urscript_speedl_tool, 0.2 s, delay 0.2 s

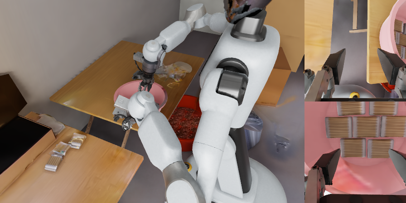R -45 841 1049, -15 98 10, 54 -1 84, 74. L -120 794 787, -28 80 52, 36 -42 83, 50. Camera 970, 0 65 76, 100 0 0

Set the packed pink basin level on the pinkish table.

speedl(in_tool([0.048, 0.025, -0.092, -0.01, 0.10, -0.01]), a=5) # right
rq_move(67) # right
speedl(in_tool([-0.046, 0.129, 0.169, -0.12, -0.36, -0.42]), a=5) # left
rq_move(125) # left
